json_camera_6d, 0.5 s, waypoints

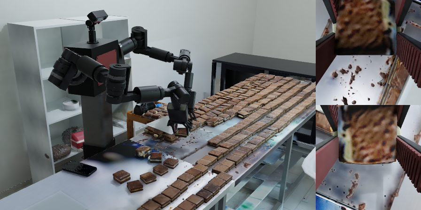R 125 148 1807, 15 64 75, 96 10 -28, 64. L 135 139 1839, -12 99 -12, -96 -9 25, 66. Camera 846, 0 -94 -34
{"right": {"position": [0.125, 0.148, 1.807], "rotation": [0.254, -0.758, 0.601, 0.956, 0.101, -0.277], "gripper": 0.064}, "left": {"position": [0.135, 0.139, 1.839], "rotation": [-0.240, -0.144, -0.960, -0.963, -0.091, 0.254], "gripper": 0.066}}

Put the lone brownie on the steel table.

{"right": {"position": [0.126, 0.148, 1.807], "rotation": [0.261, -0.755, 0.601, 0.953, 0.105, -0.283], "gripper": 0.063}, "left": {"position": [0.134, 0.139, 1.838], "rotation": [-0.244, -0.148, -0.958, -0.962, -0.089, 0.258], "gripper": 0.080}}
